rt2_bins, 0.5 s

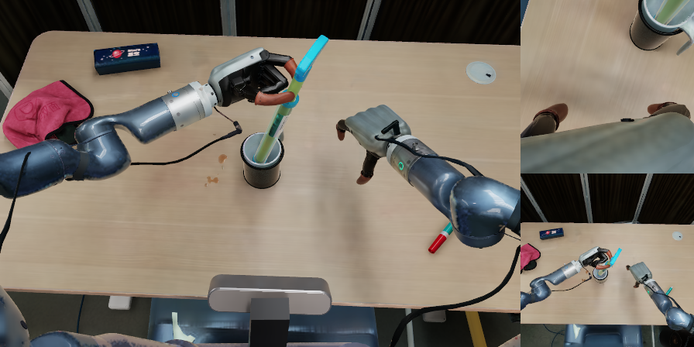R 418 -141 151, -11 30 -95, 94 33 0, 88, tips -7 77 136, -11 151 143, -20 84 86, -32 86 70, -46 89 58. L 431 -18 322, -42 -88 25, 90 -43 0, 16, tips -1 99 111, 16 113 136, 21 81 89, 33 83 69, 50 84 62. Camera 0 9 853, 47 3 -88, 7 -100 0

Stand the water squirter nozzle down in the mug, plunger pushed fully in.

0 128 128 128 128 128 128 18 128 128 128 128 128 128 128 128 128 128 128 128 128 128 128 114 98 121 154 117 128 255 128 128 128 128 128 128 128 128 128 128 128 128 128 128 128
